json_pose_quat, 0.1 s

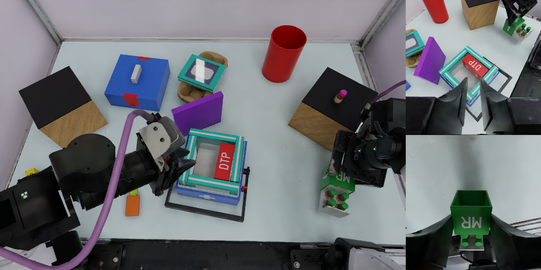R 203 -335 101, 28 -9 -96, -30 -95 0, 60. L 180 39 256, 52 -79 -32, -83 -55 -1, 20. Camera 0 -2 707, 45 2 -89, 2 -100 -1
{"right": {"position": [0.203, -0.335, 0.101], "rotation": [0.023, 0.977, -0.152, 0.146], "gripper": 0.060}, "left": {"position": [0.180, 0.039, 0.256], "rotation": [0.273, 0.714, -0.387, 0.515], "gripper": 0.020}}

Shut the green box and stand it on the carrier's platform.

{"right": {"position": [0.226, -0.340, 0.110], "rotation": [0.055, 0.918, -0.361, 0.154], "gripper": 0.019}, "left": {"position": [0.187, -0.033, 0.245], "rotation": [0.276, 0.701, -0.301, 0.585]}}
